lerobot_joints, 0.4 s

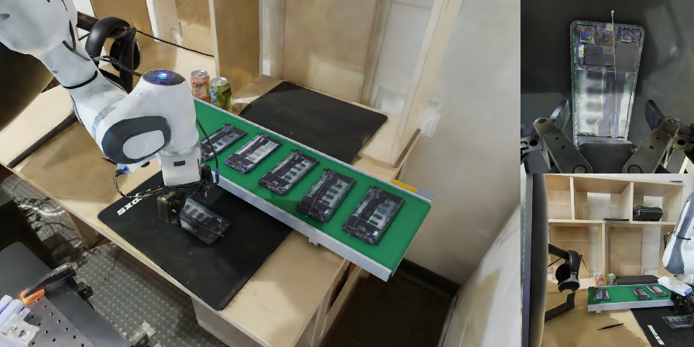R joints 20 20 -18 -145 22 163 68, 451 -6 24, -1 2 -100, -100 -6 0, 88. Camera 102 -468 646, 60 44 -67, 59 -81 -1
{"j1.pos": 20.4, "j2.pos": 20.4, "j3.pos": -17.6, "j4.pos": -144.6, "j5.pos": 21.7, "j6.pos": 162.9, "j7.pos": 68.2, "grip.pos": 100}

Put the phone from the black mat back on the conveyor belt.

{"j1.pos": 20.5, "j2.pos": 23.7, "j3.pos": -17.3, "j4.pos": -143.2, "j5.pos": 23.5, "j6.pos": 164.9, "j7.pos": 71.5, "grip.pos": 100}
